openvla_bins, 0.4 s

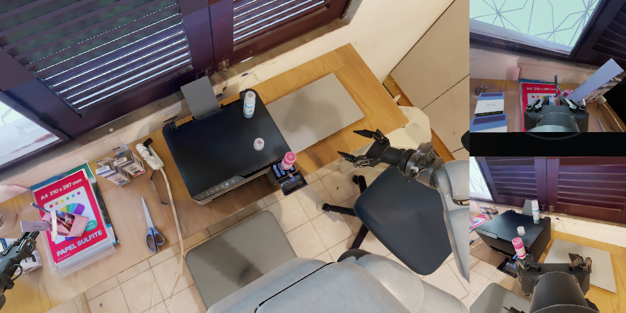R 350 -45 910, -62 -32 72, 64 -73 23, 89. L -649 230 951, 5 -64 77, 91 -28 -30, 26. Camera 1140, 0 -30 -95

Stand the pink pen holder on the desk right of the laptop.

128 128 128 128 128 128 255 131 133 122 128 128 129 77
